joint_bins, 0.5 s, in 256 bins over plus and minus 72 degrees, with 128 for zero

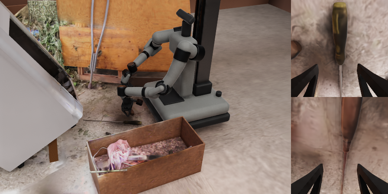R joints 11 62 -19 -130 -42 26 -80, 308 -240 103, -12 5 -99, 99 10 -11, 51. L joints -24 2 -45 -69 -85 -75 -72, 361 -51 96, -8 6 -100, 48 88 1, 55. Camera 832 1478 1323, -30 -77 -56, -93 36 0

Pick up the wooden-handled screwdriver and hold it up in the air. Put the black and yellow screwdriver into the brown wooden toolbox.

127 128 126 130 129 131 131 146 128 130 127 126 129 130 128 160
